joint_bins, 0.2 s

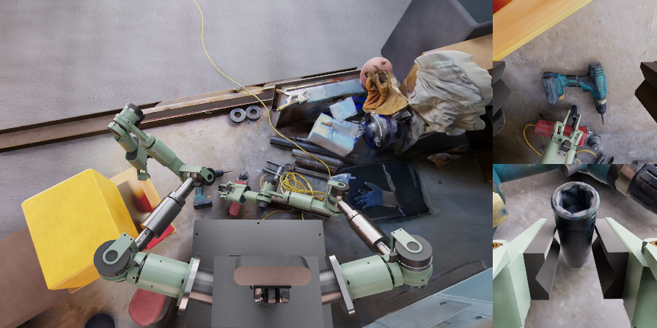R joints 146 -101 -162 -50 42 28 14, 412 185 56, 33 66 -67, 90 -45 0, 22. L joints 10 108 -134 -102 81 141 -31, 405 465 409, 0 3 -100, 100 2 0, 75. Camera 2 56 1491, 36 0 -93, 1 -100 1

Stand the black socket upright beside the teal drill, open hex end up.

118 126 149 132 128 131 102 0 128 128 128 128 128 128 128 255
